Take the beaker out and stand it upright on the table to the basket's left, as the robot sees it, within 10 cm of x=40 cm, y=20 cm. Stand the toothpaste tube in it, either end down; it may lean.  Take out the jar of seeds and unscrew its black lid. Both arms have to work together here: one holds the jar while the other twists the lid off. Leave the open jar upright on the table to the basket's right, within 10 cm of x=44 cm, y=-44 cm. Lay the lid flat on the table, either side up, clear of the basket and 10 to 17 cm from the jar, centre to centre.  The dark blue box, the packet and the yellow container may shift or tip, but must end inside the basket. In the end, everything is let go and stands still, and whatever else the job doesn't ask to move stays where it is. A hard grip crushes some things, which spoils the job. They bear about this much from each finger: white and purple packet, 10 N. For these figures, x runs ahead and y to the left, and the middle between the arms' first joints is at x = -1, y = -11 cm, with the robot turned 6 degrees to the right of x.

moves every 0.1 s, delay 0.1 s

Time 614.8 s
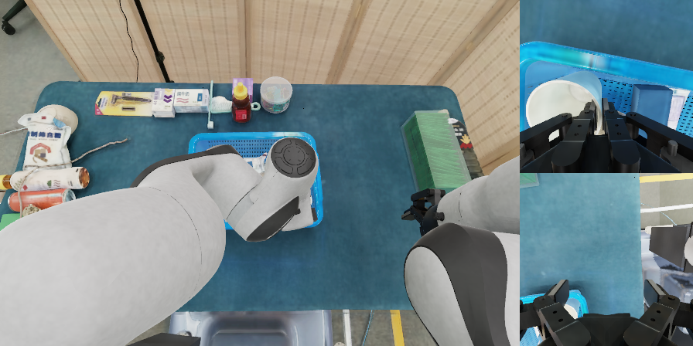C567 R568636268499600500490500400085e555550151 L517686301504600508402505479006e454551229

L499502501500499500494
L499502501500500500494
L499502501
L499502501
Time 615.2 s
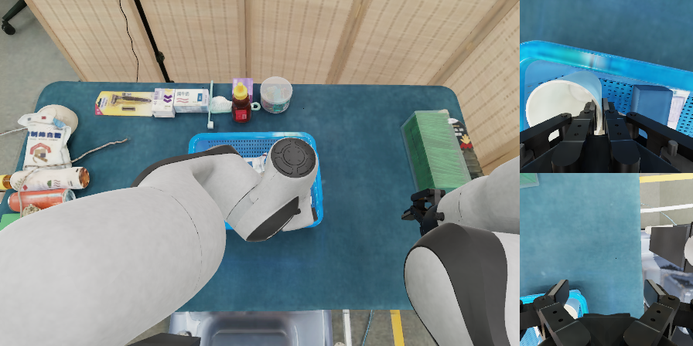C567 R568636268499600500490500400085e555550151 L517686301504600508403505478006e454550228

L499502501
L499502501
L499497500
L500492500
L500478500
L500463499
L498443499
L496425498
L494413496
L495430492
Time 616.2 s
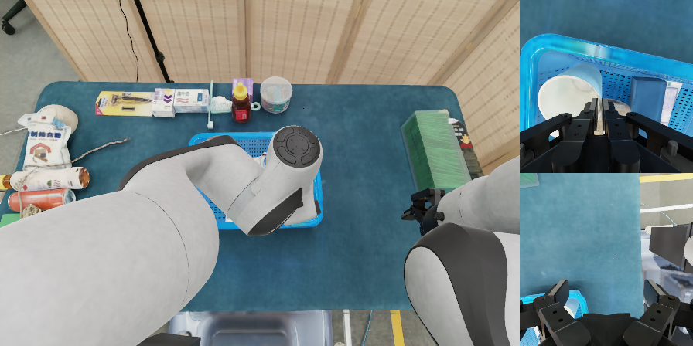C567 R568636268499600500490500400085e555550151 L516673304503600509403505477001e451548223

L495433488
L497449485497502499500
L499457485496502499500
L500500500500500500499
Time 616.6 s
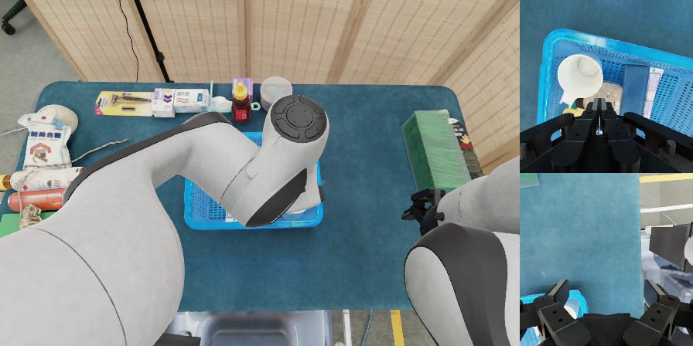C567 R568636268499600500490500400085e555550151 L514658305503599511403505476002e447545215

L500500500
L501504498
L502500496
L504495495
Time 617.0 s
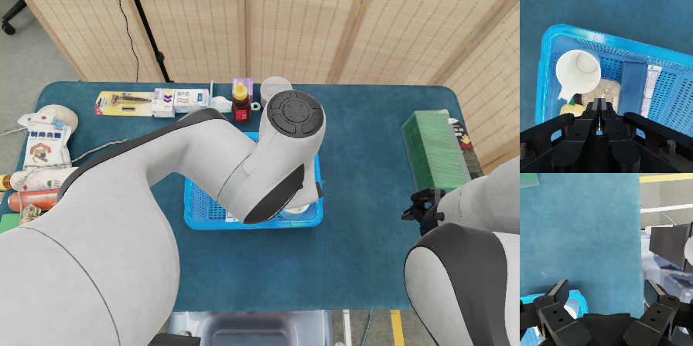C567 R568636268499600500490500400085e555550151 L513660306502599511403505476002e446545215

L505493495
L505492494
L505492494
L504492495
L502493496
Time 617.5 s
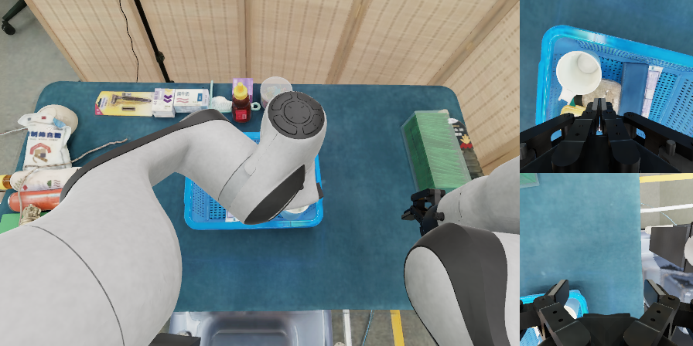C567 R568636268499600500490500400085e555550151 L514660305503599511403505477002e447545215

L500493497
L498495497
L497496497
L497498496
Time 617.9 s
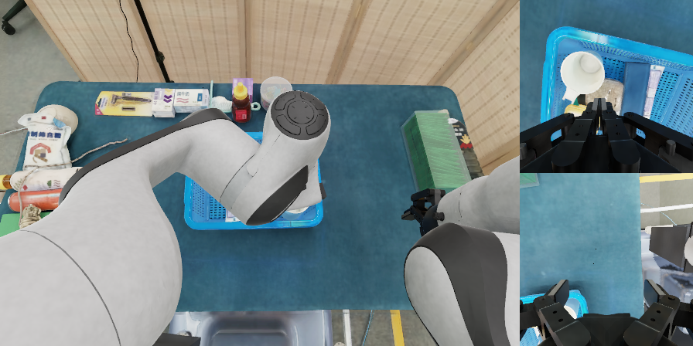C567 R568636268499600500490500400085e555550151 L515658305503599512403506477002e446545215

L498500496
L499501497
L500502498
L501502498
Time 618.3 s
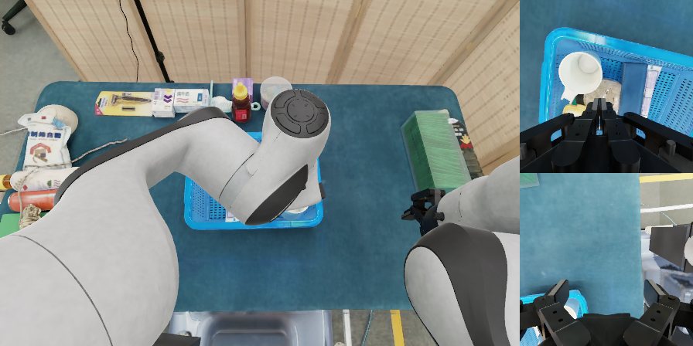C567 R568636268499600500490500400085e555550151 L514658305502599511403505477002e446544214

L501502498
L501507497499500499535
L501511497499500498535
L501523496498501497533
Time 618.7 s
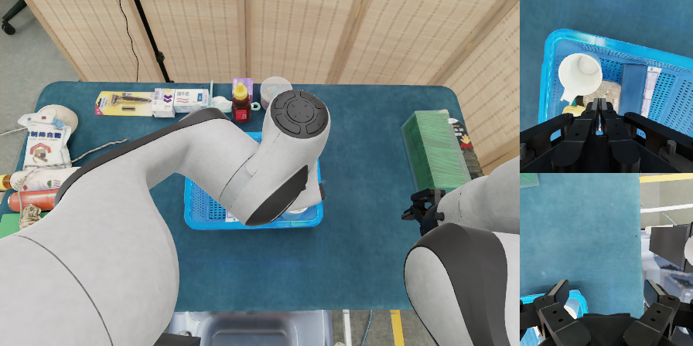C567 R568636268499600500490500400085e555550151 L514659304502599510403505476016e446545214

L503533496498501496520
L504543497498502495507
L505550499498503494500
L506553501498503494500
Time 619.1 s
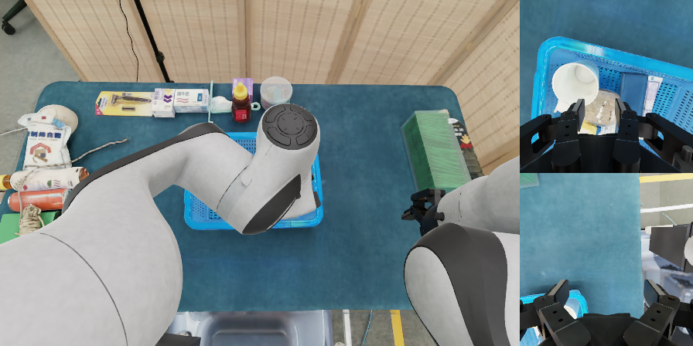C567 R568636268499600500490500400085e555550151 L514665301505600508403507475036e447545216

L507553502498503495500
L508550505499503496500
L509548507500503497500
L509539508501502497500
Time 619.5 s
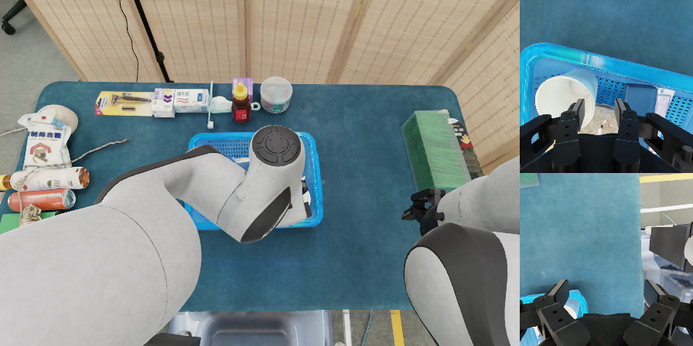C567 R568636268499600500490500400085e555550151 L514680300509600505403510476036e450548224

L508532509501502498500
L506521509501502499500
L505513509502503499500
L505507510502503499500
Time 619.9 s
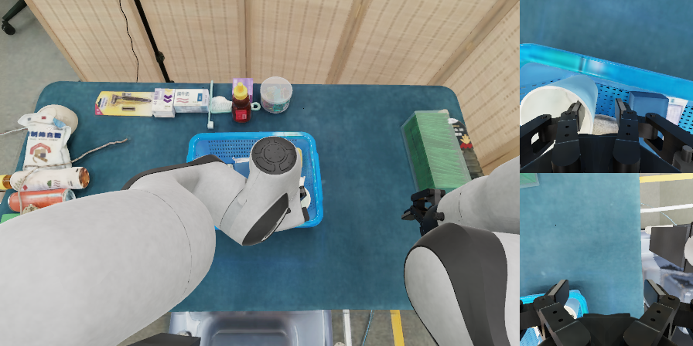C567 R568636268499600500490500400085e555550151 L515687299509599504404510475036e453550229

L505505511502503499500
L505505510502503499464
L505505510502503499464
L504506509502502499466
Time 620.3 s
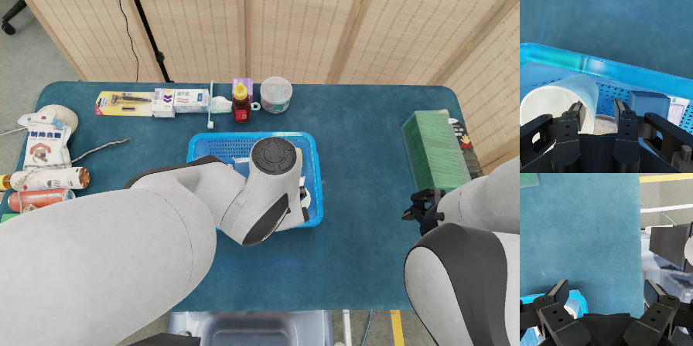C567 R568636268499600500490500400085e555550151 L515687300510599505403511477018e453550229

L503506507501501500482
L500507503500501501495
L500506503500501501495
L500506503500501501495
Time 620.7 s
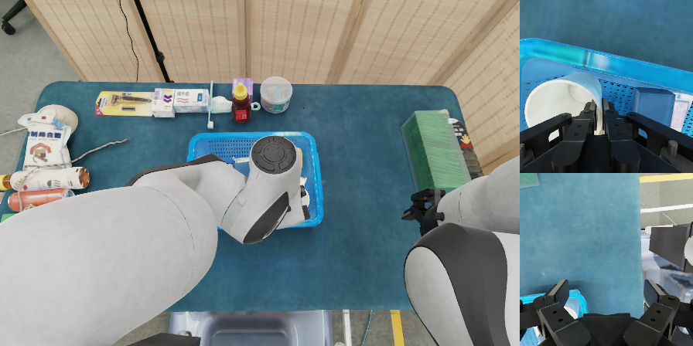C567 R568636268499600500490500400085e555550151 L516687301511599506403512477006e453551230

L500506503
L500506503
L500506502
L500506502
L500501502
L500496502
L500482502
L500467502
L498446502
L496428501
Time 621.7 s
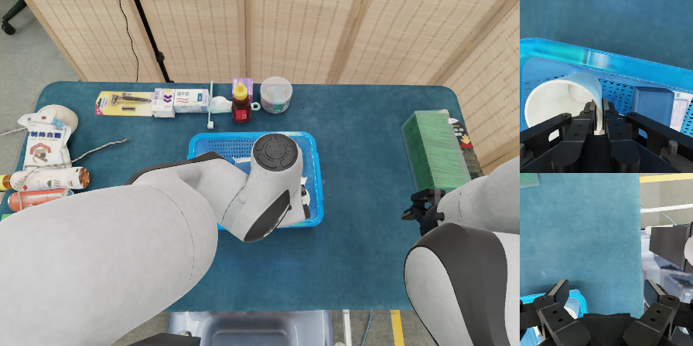C567 R568636268499600500490500400085e555550151 L516684302510599505403511478006e452550227

L493415498
L490411494
L490425491
L491441488
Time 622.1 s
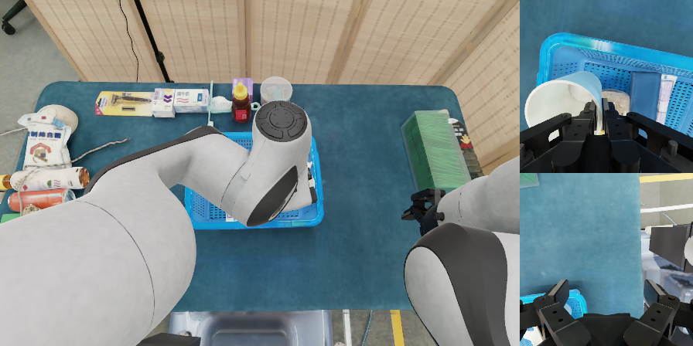C567 R568636268499600500490500400085e555550151 L516663305510599507403511479006e448546219

L494465486
L496482486
L497491487497499499494
L498493487497499499494
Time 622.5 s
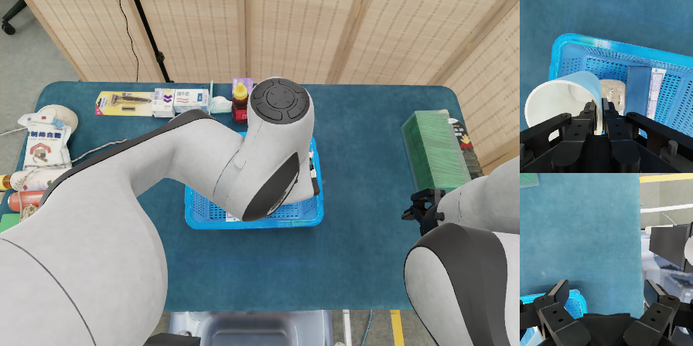C567 R568636268499600500490500400085e555550151 L515656305509599508403511479006e445544213

L498493487
L498492489
L498492492
L498493494
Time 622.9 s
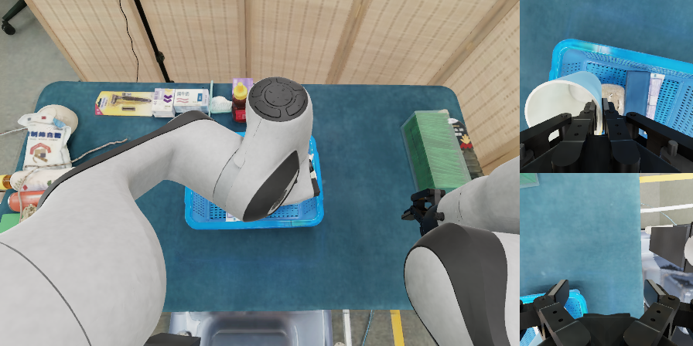C567 R568636268499600500490500400085e555550151 L515655303510599505403511478006e445544212

L497496496
L497500497
L498502499
L499503500
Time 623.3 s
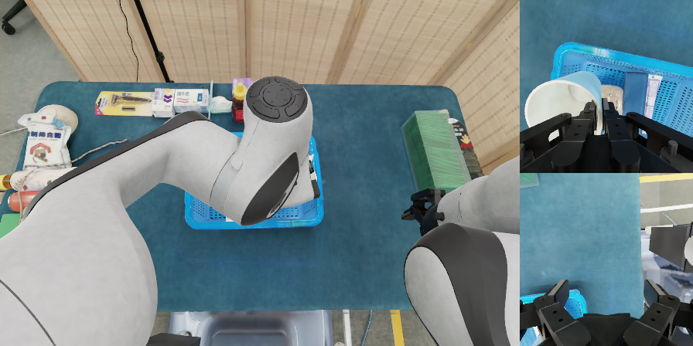C567 R568636268499600500490500400085e555550151 L514654301510599505403511478006e444543210

L501502501
L502501502
L502500502
L502500502
L502500502
L502500502
L502500502
L492500500
L483499498
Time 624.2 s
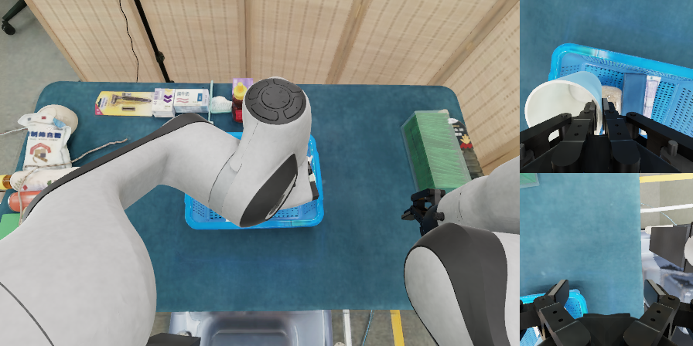C567 R568636268499600500490500400085e555550151 L513654301510599505403511478006e444543209

L468499494500501500494
L456498490
L448497486
L457496487
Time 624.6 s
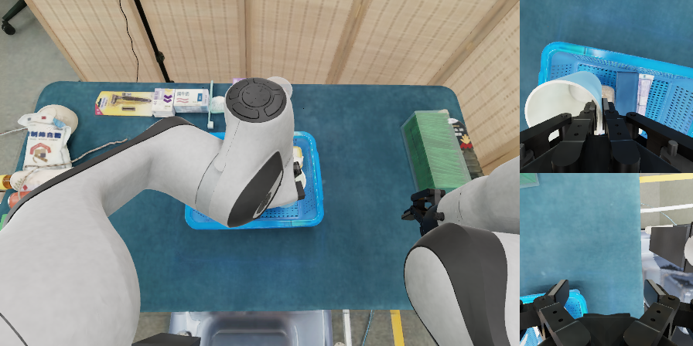C567 R568636268499600500490500400085e555550151 L505655301510599504403511479006e442543206

L457495485501501500494
L457495484
L453496483
L460497485
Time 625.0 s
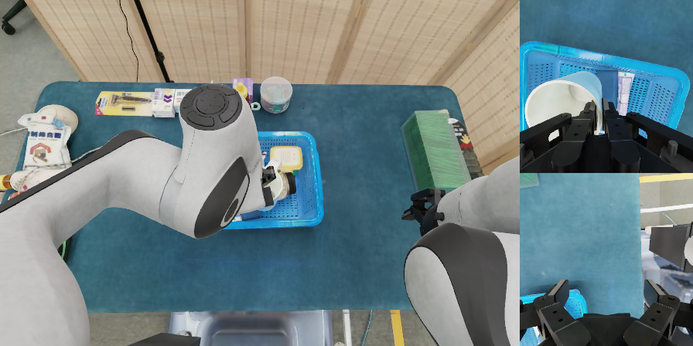C567 R568636268499600500490500400085e555550151 L493654298510599505403511480006e438542199

L458496484499501500494
L457496483
L453496482
L461496484
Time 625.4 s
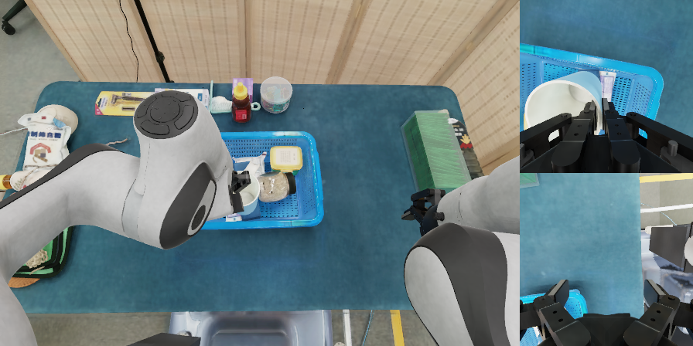C567 R568636268499600500490500400085e555550151 L481654296510599505402511481006e434542192

L459496483498501500494
L458496482
L453496481
L460496483
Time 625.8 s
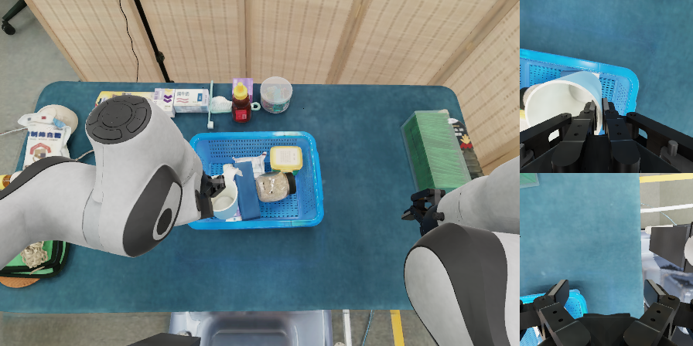C567 R568636268499600500490500400085e555550151 L469653293512599504402512481006e431543186

L458496483499502501494
L455496482
L450496481499503502494
L458497484
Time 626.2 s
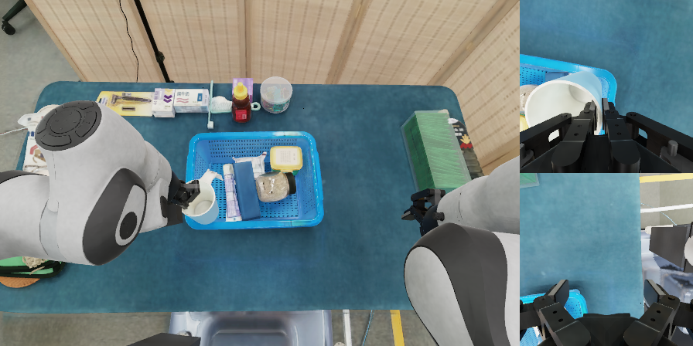C567 R568636268499600500490500400085e555550151 L458652290512599503402513482006e429544180

L457497483
L456498482
L451498481499502502494
L460498483499502502494
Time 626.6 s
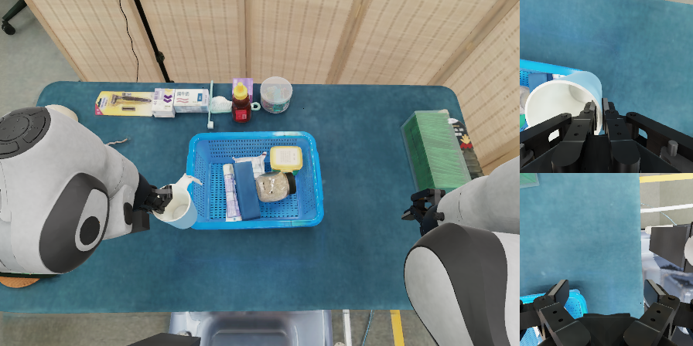C567 R568636268499600500490500400085e555550151 L446652288512599503402513483006e428546175

L459501483499502502494
L458505483498502502494
L459507483498502502494
L459516483498502502494
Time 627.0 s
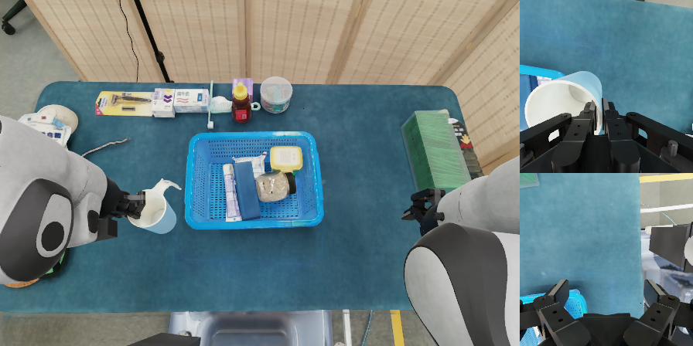C567 R568636268499600500490500400085e555550151 L434653285512599503402513484006e427547172

L460524483498502502494
L469523486
L476532490
L480540494
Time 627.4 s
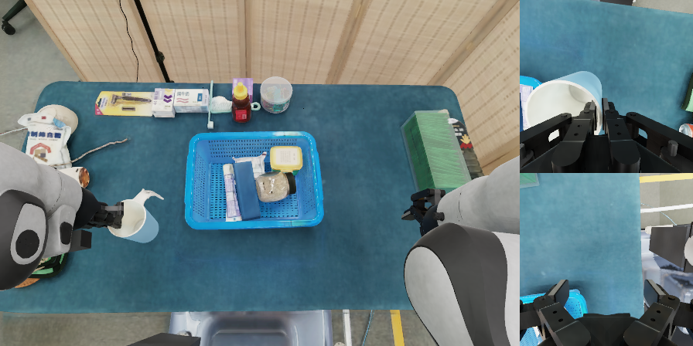C567 R568636268499600500490500400085e555550151 L425658281513599502402513485006e427547172

L483543496
L485550497498501502494
L486551498497502502494
L489549499497502502494
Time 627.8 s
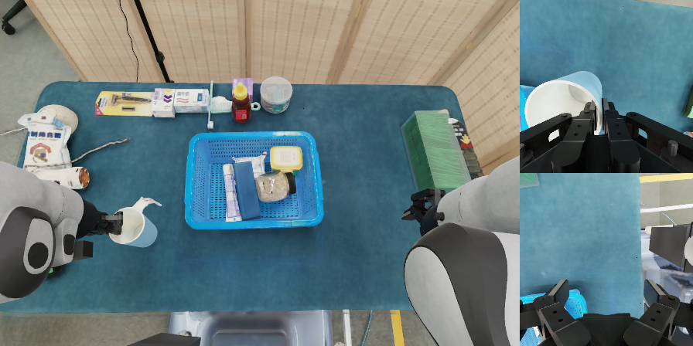C567 R568636268499600500490500400085e555550151 L422669280513599504402513485006e426545178

L492543500497501502494
L496537501497501502494
L499531501
L501526502
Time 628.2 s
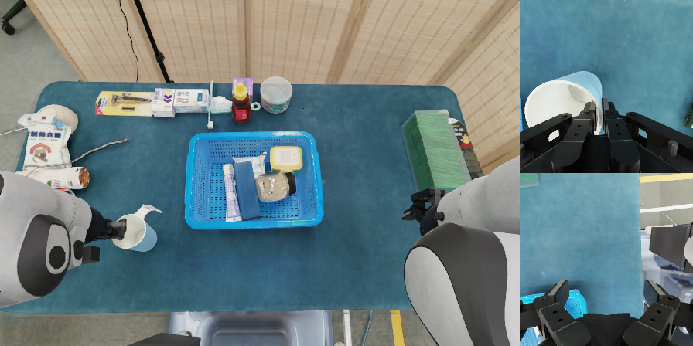C567 R568636268499600500490500400085e555550151 L419680280511599503402511486006e426543189

L501522501
L501519501
L501517501
L501517500
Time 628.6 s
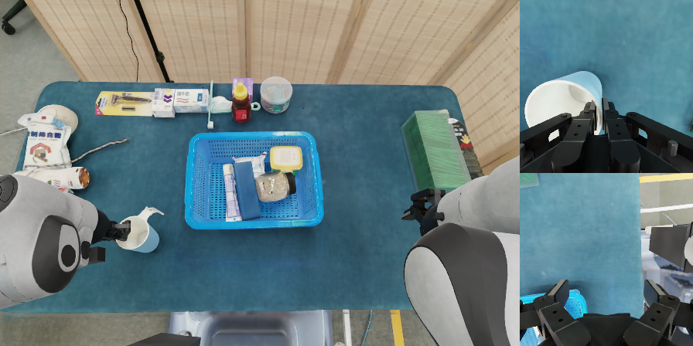C567 R568636268499600500490500400085e555550151 L419684280511599502402511486006e426543195

L501517500
L501517500
L501514500
L501511500
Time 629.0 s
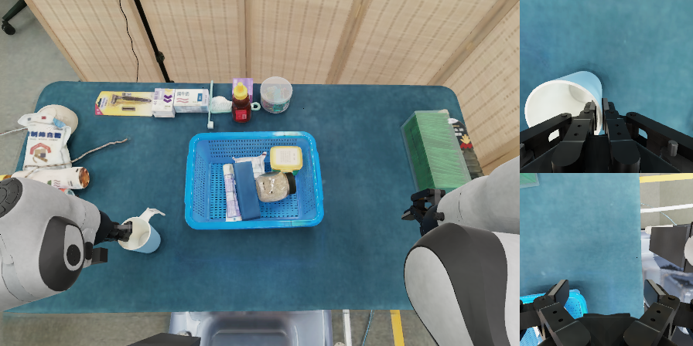C567 R568636268499600500490500400085e555550151 L419687280511599502402511486006e426543198

L501509500
L501507500
L501506501
L501506500
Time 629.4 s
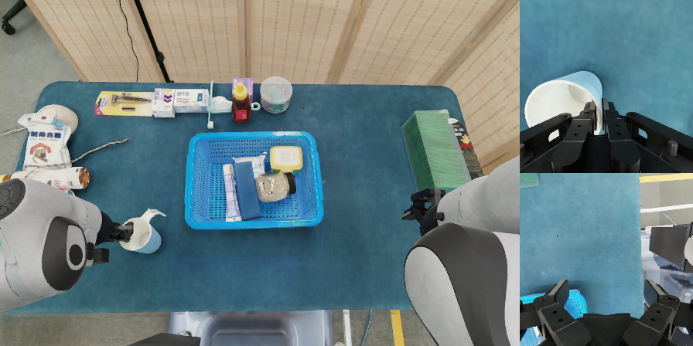C567 R568636268499600500490500400085e555550151 L419687280511599502402511486006e426543199

L501506500
L501506500
L501506500
L501506500
L501506500
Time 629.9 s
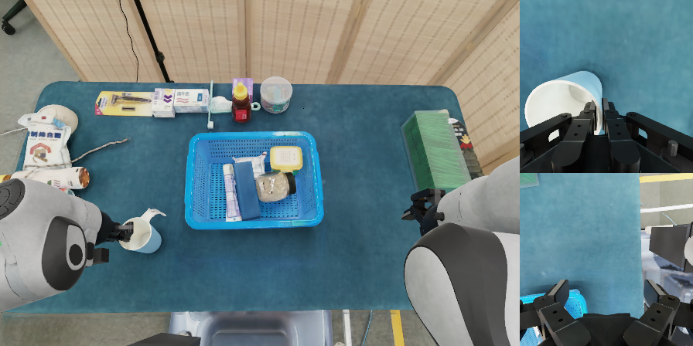C567 R568636268499600500490500400085e555550151 L420687280511599502402512486006e425543199

L500506499
L500506499
L500506499
L500506499499500501520
L500506499499500501520
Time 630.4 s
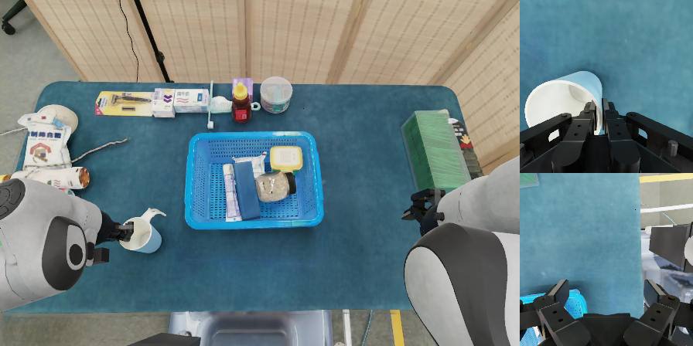C567 R568636268499600500490500400085e555550151 L420687280511599502402512486006e425543200

L500506499499500501520
L500504499499500500508
hold
L499497501
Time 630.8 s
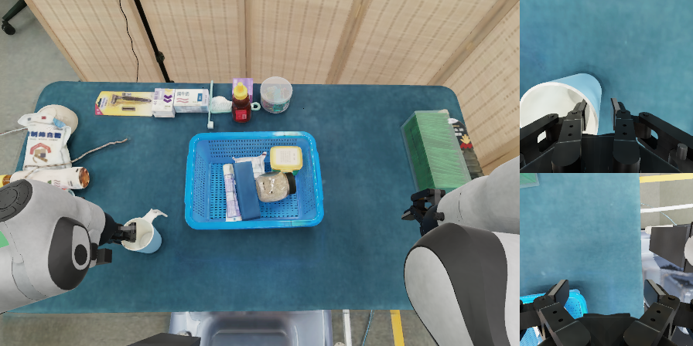C567 R568636268499600500490500400085e555550151 L420690280510599501402510486026e426543202

L499495502
L499495503
L500495502
L501496500
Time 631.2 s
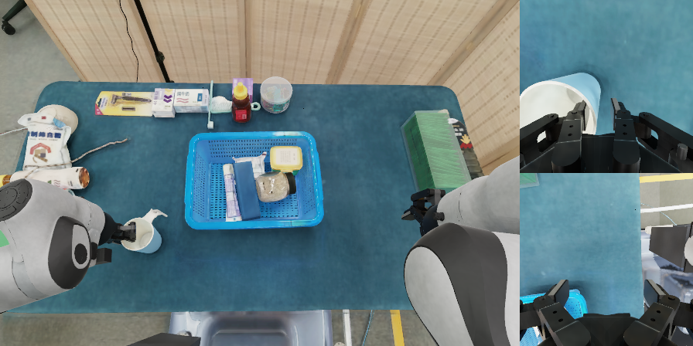C567 R568636268499600500490500400085e555550151 L419689280510599501402510486026e426543202

L501497499
L502488498
L502478498
L504456498500498500500
L504437498500495501500
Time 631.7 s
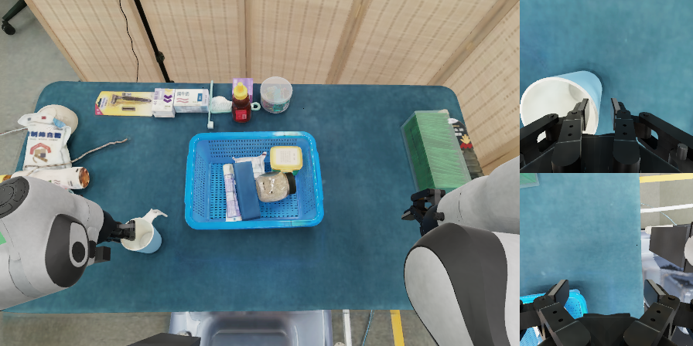C567 R568636268499600500490500400085e555550151 L420686281512599501402512486026e426543197

L512429500500487502500
L518428500501480503500
L527445503500477505540
L532463505499475506540
